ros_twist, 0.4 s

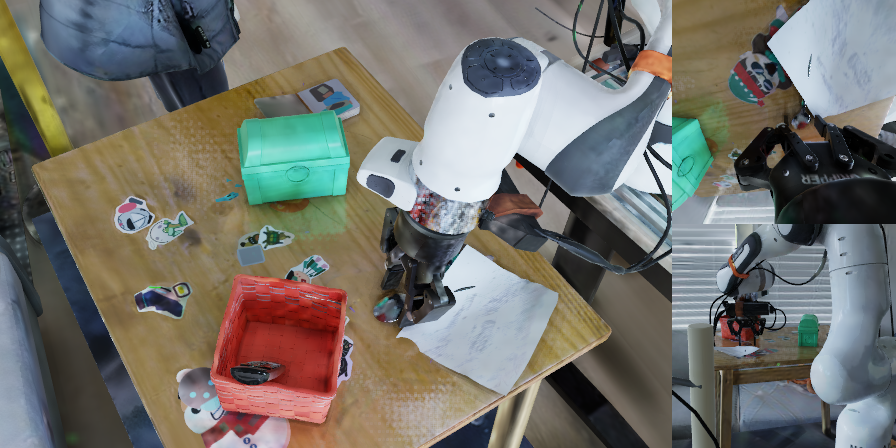R 638 124 16, 19 -5 -98, 24 97 0, 50. Camera 968 502 783, -33 -53 -78, -85 53 1

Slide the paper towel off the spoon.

twist: {linear: {x: 0.001, y: 0.001, z: 0.000}, angular: {x: 0.00, y: 0.00, z: 0.00}}
gripper: {position: 0.049}
